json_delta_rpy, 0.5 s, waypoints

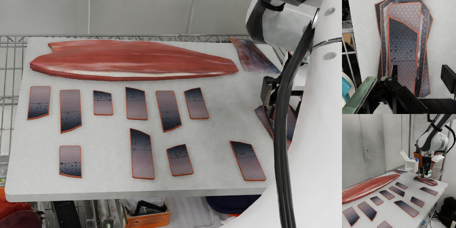R 638 -263 86, 2 0 -100, 1 100 0, 64. Camera -126 180 744, 74 -18 -64, -13 -98 13

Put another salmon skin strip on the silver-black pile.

{"arm": {"position": {"x": 41.4, "y": 202.6, "z": -12.8}, "rotation": {"roll": -0.2, "pitch": 1.3, "yaw": 0.7}}}
